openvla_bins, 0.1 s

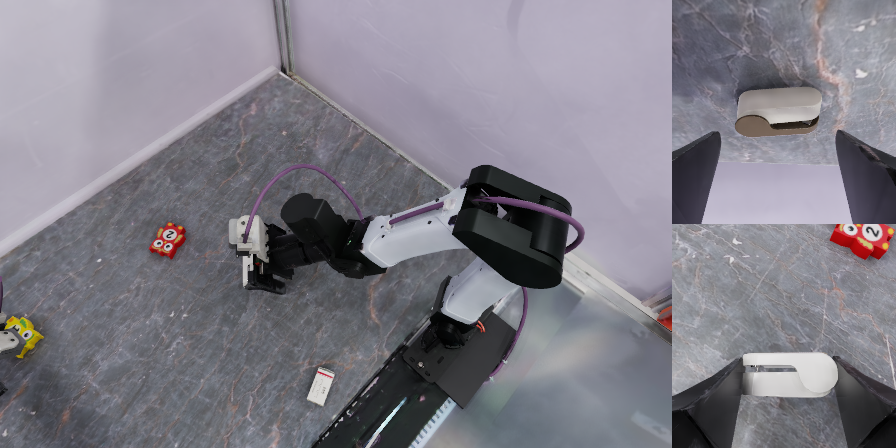R -159 80 787, -91 22 36, -8 -93 37, 65. L -614 308 691, -6 56 83, 80 52 -30, 85. Camera 805, 1 -50 -87

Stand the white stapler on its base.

124 130 124 137 128 118 164 128 128 128 128 128 128 255
